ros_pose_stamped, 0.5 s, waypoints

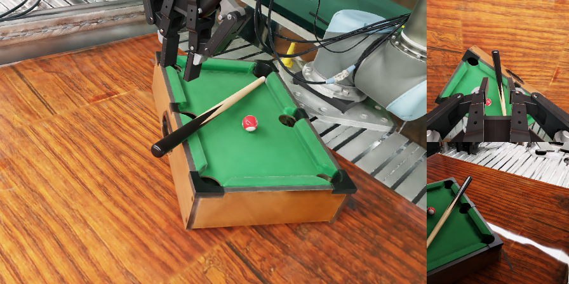R 505 5 208, -3 1 -100, 9 -100 -1, 33. Camera 827 298 441, -66 -45 -61, -68 70 21
pose: {position: {x: 0.5052, y: 0.0051, z: 0.2083}, orientation: {x: -0.999, y: -0.045, z: 0.013, w: 0.007}}
gripper: {position: 0.0327}

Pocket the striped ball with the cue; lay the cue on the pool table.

pose: {position: {x: 0.3809, y: -0.0164, z: 0.1150}, orientation: {x: -0.992, y: -0.107, z: 0.070, w: -0.007}}
gripper: {position: 0.0333}
